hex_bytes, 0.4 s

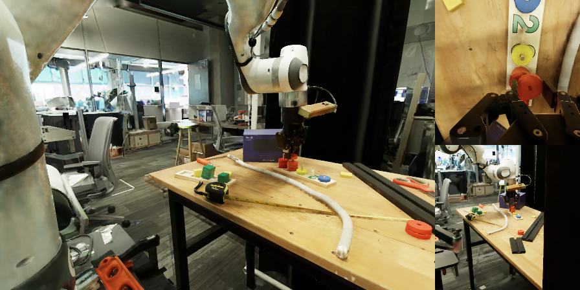R 256 193 727, 6 100 7, -84 9 -54, 36. Camera 267, 0 21 98, 100 2 0

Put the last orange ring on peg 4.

8008007FC800800800BD6
